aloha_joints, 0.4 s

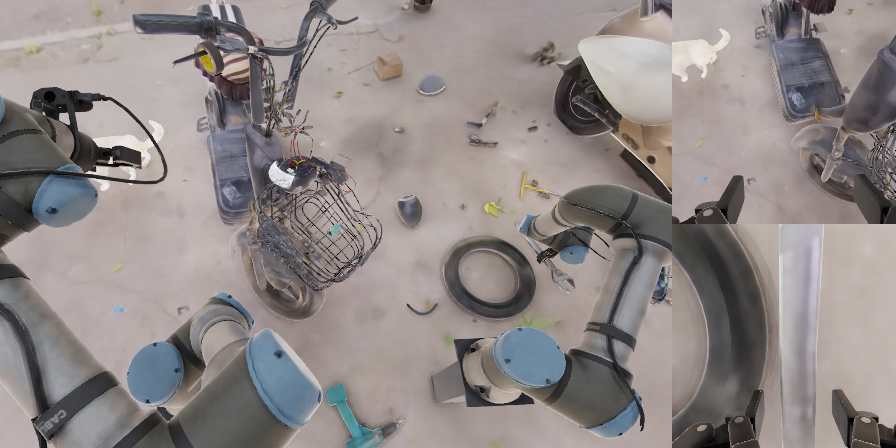R joints -124 -169 -79 -23 89 -56, 464 -863 91, 0 0 -100, 36 -93 0, 58. L joints -45 -54 -111 -85 72 40, 374 444 894, 48 0 -88, 1 -100 0, 88. Camera -113 4 1463, 50 0 -87, -4 -100 -2
[-0.788, -0.938, -1.932, -1.479, 1.256, 0.703, 1.00, -2.170, -2.952, -1.386, -0.397, 1.559, -0.974, 0.66]

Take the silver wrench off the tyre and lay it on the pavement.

[-0.788, -0.938, -1.932, -1.479, 1.256, 0.703, 1.00, -2.253, -3.145, -1.075, -0.517, 1.556, -1.055, 0.21]
